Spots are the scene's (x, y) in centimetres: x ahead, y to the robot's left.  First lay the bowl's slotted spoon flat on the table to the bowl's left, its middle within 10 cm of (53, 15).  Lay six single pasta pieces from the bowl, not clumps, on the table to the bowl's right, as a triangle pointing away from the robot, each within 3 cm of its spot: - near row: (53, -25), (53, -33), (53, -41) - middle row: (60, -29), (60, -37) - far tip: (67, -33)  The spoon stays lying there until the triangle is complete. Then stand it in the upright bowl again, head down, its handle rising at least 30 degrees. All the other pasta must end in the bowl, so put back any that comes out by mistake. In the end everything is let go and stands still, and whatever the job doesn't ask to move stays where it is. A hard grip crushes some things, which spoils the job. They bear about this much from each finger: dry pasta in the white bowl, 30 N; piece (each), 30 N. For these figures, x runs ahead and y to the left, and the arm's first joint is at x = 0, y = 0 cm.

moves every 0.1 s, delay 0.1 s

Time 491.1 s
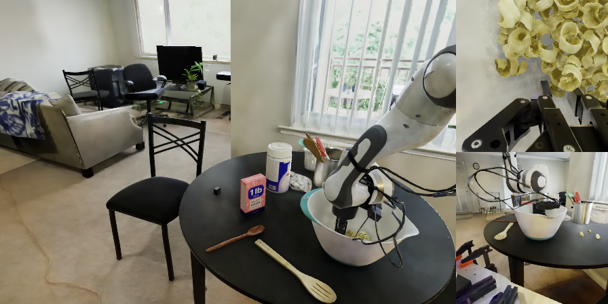C524 R593672439500600500461500408022e608519367

R500499500499500500495
hold
hold
hold
hold
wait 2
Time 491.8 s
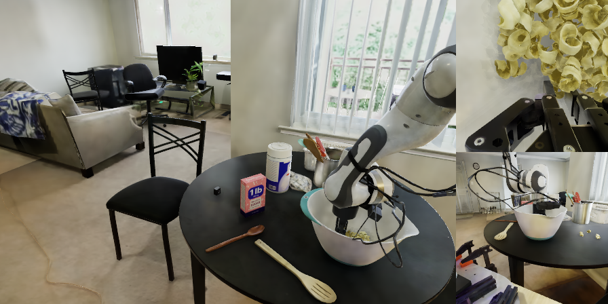C524 R593672439500600499461499408017e608519367

hold
R495497502
R490494504
R489487504
R488481503
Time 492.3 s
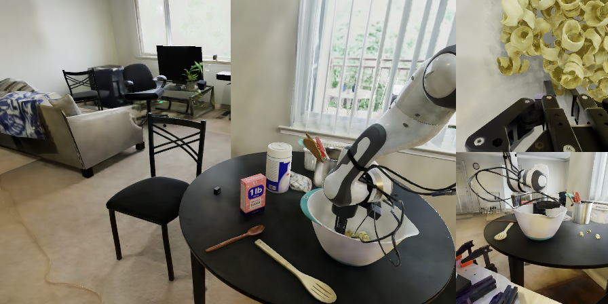C524 R592671440500600499462499408017e607518367

R491483501
R495487499
R497491497
R498495496
R498496496
